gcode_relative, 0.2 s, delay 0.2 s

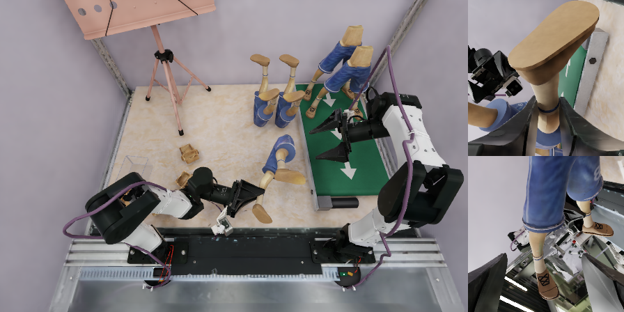R 263 -202 261, 12 87 -47, -60 -32 -74, 80. L 148 -35 153, -28 -96 -5, -8 7 -99, 21. Camera -117 19 860, 50 3 -87, 0 -100 -4

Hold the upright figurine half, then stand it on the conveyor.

T1 G91 G1 X0.0 Y0.0 Z0.0 A0.0 B0.0 C0.0 S80.1
T2 G91 G1 X0.5 Y0.0 Z-0.1 A0.2 B0.3 C0.0 S0.0
